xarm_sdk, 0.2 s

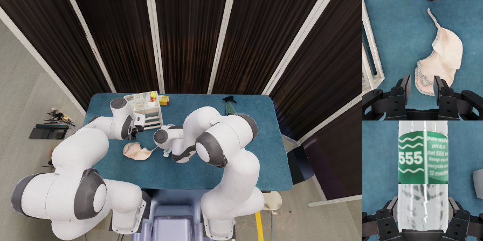R 352 64 38, 26 -2 -97, -9 -100 0, 58. L 350 249 171, 0 0 -100, -100 -6 0, 31. Camera -100 -48 1187, 48 3 -87, 6 -100 0
right.set_servo_cartesian([352.3, 63.7, 37.7, -179.7, -15.0, -5.2])
right.set_gripper_position(576)
left.set_servo_cartesian([350.0, 249.0, 171.0, 179.8, -0.2, -86.8])
left.set_gripper_position(309)

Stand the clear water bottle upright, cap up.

right.set_servo_cartesian([350.4, 64.5, 66.8, -180.0, -13.1, -5.7])
right.set_gripper_position(180)
left.set_servo_cartesian([349.7, 249.0, 170.9, 179.8, -0.2, -86.8])
